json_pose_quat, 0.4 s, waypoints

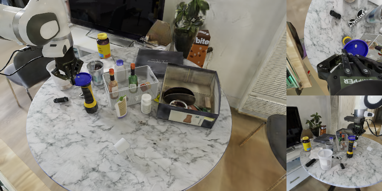R 451 125 219, -1 0 -100, 99 -13 -1, 2. Camera 133 -467 742, 58 41 -70, 60 -80 2
{"arm": {"position": [0.451, 0.125, 0.219], "rotation": [0.004, -0.751, -0.661, 0.004], "gripper": 0.002}}

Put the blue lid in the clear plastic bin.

{"arm": {"position": [0.465, 0.126, 0.218], "rotation": [0.003, -0.756, -0.655, -0.003], "gripper": 0.000}}
